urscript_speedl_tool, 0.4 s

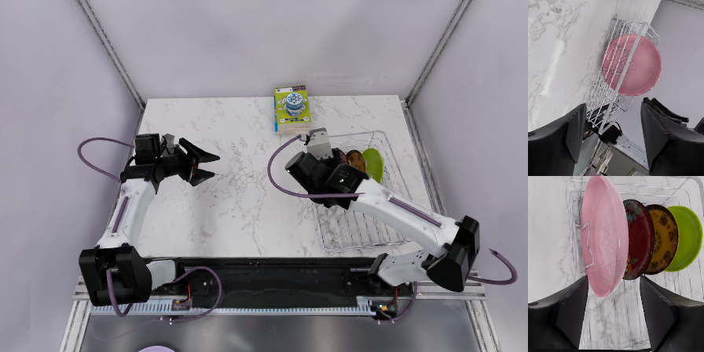R 152 730 427, 18 56 81, 95 -31 0, 51. L -178 744 463, 64 54 55, 36 -84 41, 57. Camera 955, -3 87 49, 100 3 0

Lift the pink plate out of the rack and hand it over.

speedl(in_tool([-0.001, 0.000, 0.000, 0.00, 0.00, 0.00]), a=5) # right
rq_move(104) # right
speedl(in_tool([-0.013, -0.007, -0.002, -0.02, -0.07, -0.19]), a=5) # left
rq_move(85) # left
